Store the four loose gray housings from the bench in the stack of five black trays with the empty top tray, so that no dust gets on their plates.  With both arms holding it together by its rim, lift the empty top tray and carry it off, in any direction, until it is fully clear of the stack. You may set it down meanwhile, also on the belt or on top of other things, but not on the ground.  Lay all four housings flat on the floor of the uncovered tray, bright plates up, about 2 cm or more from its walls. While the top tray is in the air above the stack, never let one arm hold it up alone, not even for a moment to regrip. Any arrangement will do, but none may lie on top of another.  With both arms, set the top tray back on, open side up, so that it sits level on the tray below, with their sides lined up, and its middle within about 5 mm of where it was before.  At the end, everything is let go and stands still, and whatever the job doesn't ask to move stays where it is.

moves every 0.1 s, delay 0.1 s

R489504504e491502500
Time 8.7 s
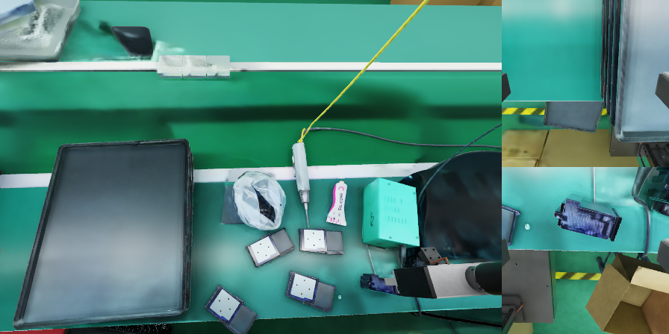C565 R587645254499600500600501506082e599642203 L378629265500600500600500503081e377627216

R462513514502501499500e468506501
R429521522504502497500e441508499
R406520523507500496500e424507495
R401511518509499496500e423502491
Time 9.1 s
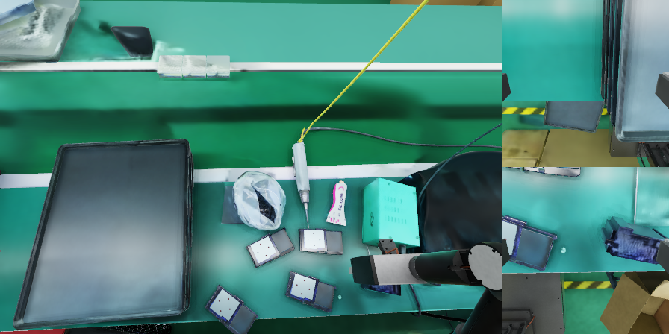C565 R566651260503600505600497503082e584643202 L378629265500600500600500503081e377627216

R410502512510498497500e433497490
R441497506507498499500e457496492
R476497501e483498497
R496498501
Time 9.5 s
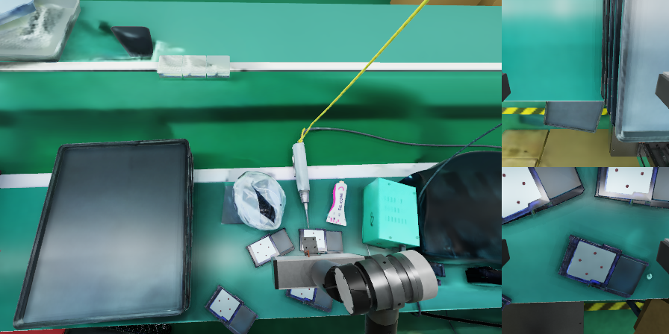C565 R534653263506598517600493504082e560643197 L378629265500600500600500503081e377627216

R501498502
R502498502
R501499501
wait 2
R493499501501500500500e497499501
R471495503505500499500e490497501
R444491504509499499500e481494502
